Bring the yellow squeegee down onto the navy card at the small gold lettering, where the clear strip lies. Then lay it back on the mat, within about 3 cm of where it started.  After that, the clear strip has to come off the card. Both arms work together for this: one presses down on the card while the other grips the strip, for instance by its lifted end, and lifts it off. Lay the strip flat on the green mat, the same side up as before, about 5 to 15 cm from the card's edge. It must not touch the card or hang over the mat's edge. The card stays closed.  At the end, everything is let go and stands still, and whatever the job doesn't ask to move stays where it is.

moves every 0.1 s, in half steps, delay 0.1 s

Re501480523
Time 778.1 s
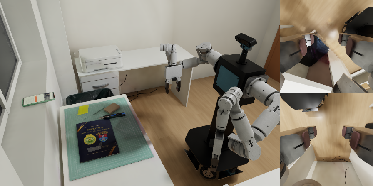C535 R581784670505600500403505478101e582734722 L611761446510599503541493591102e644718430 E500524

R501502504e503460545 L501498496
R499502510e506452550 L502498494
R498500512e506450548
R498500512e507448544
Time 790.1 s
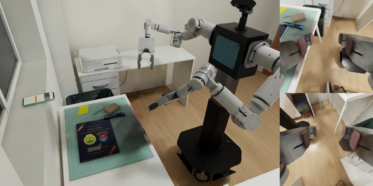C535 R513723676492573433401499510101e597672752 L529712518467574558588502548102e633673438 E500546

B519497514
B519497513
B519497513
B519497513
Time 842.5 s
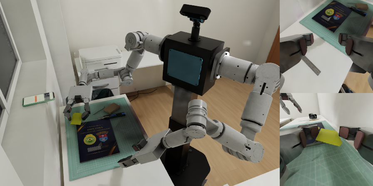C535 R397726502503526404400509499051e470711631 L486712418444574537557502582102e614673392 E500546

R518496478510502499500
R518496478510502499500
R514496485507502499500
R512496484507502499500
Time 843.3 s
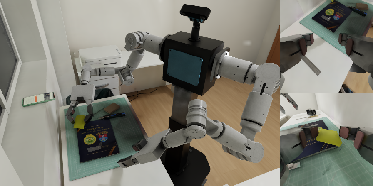C535 R404725493501539408401513504051e469710632 L486712418444574537557502582102e614673392 E500546

R512496484506502500500
R517498480509502498500
R518496478509500498500
R517494477509502498500
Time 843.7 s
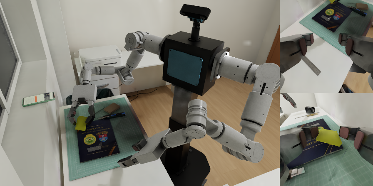C535 R407725489500544410401514507051e467709632 L486712418444574538557502582102e614673392 E500546

R511494482506502500500
R512496484506500500500
R515496481509502498500
R517494477509502498500
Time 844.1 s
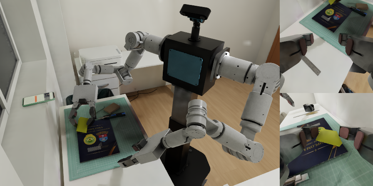C535 R410725485499549413401515509051e463708630 L486712418444574538557502582102e614673392 E500546

R517494477507502499500
R512494484506500500500
R512494484506500500500
R515496478507502499500
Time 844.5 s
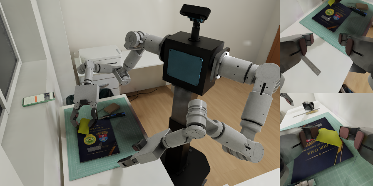C535 R414724481499554416402515511051e458707627 L486712418444574538557502582102e614673392 E500546

R517494477507502499500
R517494477507502499500
R512494484507502499500
R512494481506500500500
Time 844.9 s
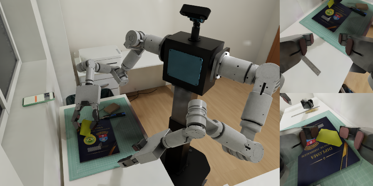C535 R417723477498559419402516514051e453705622 L486712418444574538558502582102e614673392 E500546

R515494478507500499500
R517494477507502499500
R516492475507502499500
R514496482
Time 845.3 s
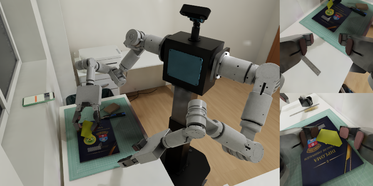C535 R420723473498564423403516516051e448703616 L485712418444574538558502582102e614673392 E500546

R512494481504502499500
R515496478507502499500
R518494476507500499500
R518494476506502498500
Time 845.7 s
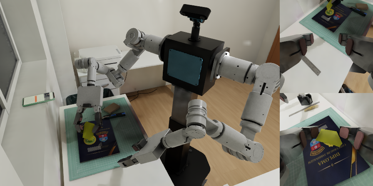C535 R422723469497567426403516518051e445702609 L486712418444574538558502582102e614673392 E500546

R512494481
R514496482506500500500
R517498480507502499500e480482459
R517494477506502498500
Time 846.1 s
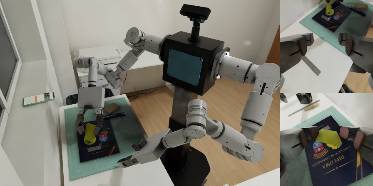C535 R426723465497570429403516520051e442700602 L486712418444574538557502582102e614673392 E500546

R514496480507500499500
R512494481
R511494482504502499500
R512498484
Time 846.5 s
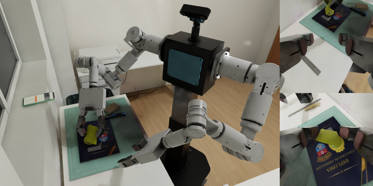C535 R429722460498574432404516521051e439697593 L486712418444574538557502582102e614673392 E500546

R512494484503500500500
R511498488
R508496488503500500500
R508498491
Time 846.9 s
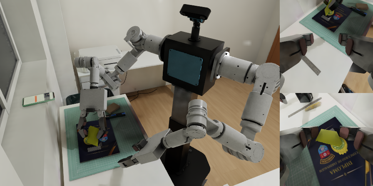C535 R431722457498575434404516522051e438695588 L486712418444574537557502582102e614673392 E500546

R508496491501500499500
R506498492
R506498492503502500500
R505500493
